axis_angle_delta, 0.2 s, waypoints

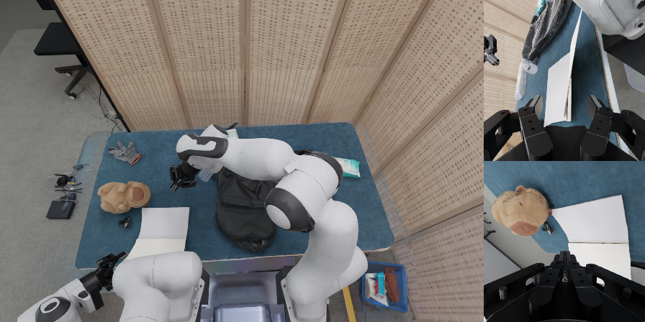R 350 280 201, -38 62 -69, -44 -77 -46, 1. L 71 459 106, 65 -62 -45, -58 -2 -81, 60. Camera -96 2 1160, 51 0 -86, 0 -100 0

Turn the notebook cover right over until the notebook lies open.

right position: 0.0 0.0 0.0; gripper: 0.0
left position: -0.2 0.1 0.1; rotation: 0.08 -0.97 -0.23 0.9; gripper: 6.0
